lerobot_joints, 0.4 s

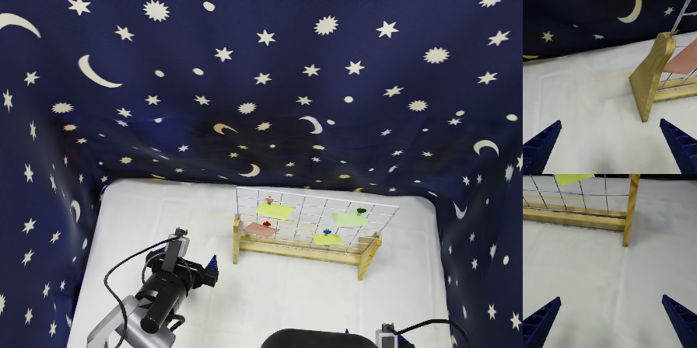R joints 48 -22 14 -142 -7 31 -87, 240 -221 114, 79 12 -59, 15 -99 -1, 103. L joints 6 48 -12 -141 16 60 56, 382 216 186, 77 -19 -62, -22 -97 3, 103. Camera 75 54 1230, 45 1 -89, 7 -100 2
{"right_j1.pos": 47.8, "right_j2.pos": -21.8, "right_j3.pos": 13.7, "right_j4.pos": -142.5, "right_j5.pos": -7.3, "right_j6.pos": 30.9, "right_j7.pos": -86.8, "right_grip.pos": 100, "left_j1.pos": 6.0, "left_j2.pos": 47.8, "left_j3.pos": -12.5, "left_j4.pos": -140.8, "left_j5.pos": 16.5, "left_j6.pos": 59.9, "left_j7.pos": 55.9, "left_grip.pos": 100}

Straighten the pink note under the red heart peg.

{"right_j1.pos": 47.8, "right_j2.pos": -21.8, "right_j3.pos": 13.7, "right_j4.pos": -142.5, "right_j5.pos": -7.3, "right_j6.pos": 30.9, "right_j7.pos": -86.8, "right_grip.pos": 100, "left_j1.pos": -4.1, "left_j2.pos": 53.8, "left_j3.pos": -33.7, "left_j4.pos": -139.7, "left_j5.pos": -5.1, "left_j6.pos": 60.8, "left_j7.pos": 36.0, "left_grip.pos": 100}
